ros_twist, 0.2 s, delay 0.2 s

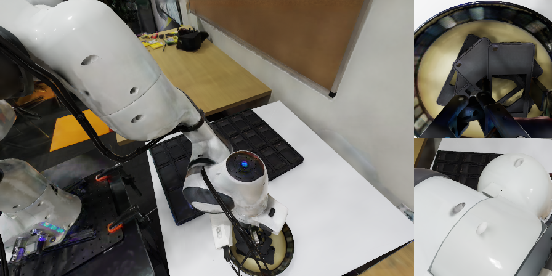R 483 -342 48, 8 -5 -100, 38 92 -1, 51. Camera 304 -496 696, 31 63 -71, 85 -52 -10

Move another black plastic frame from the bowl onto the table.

twist: {linear: {x: -0.003, y: 0.002, z: 0.064}, angular: {x: 0.06, y: 0.09, z: 0.01}}
gripper: {position: 0.036}
